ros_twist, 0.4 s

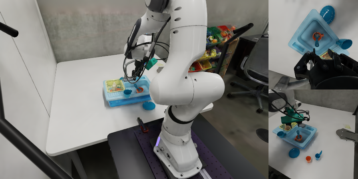R 574 -46 190, 15 11 -98, -61 79 0, 59. Camera -328 317 796, 75 -29 -59, -36 -93 0

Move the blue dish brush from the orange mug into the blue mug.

twist: {linear: {x: 0.006, y: 0.001, z: -0.036}, angular: {x: 0.00, y: 0.00, z: 0.01}}
gripper: {position: 0.059}
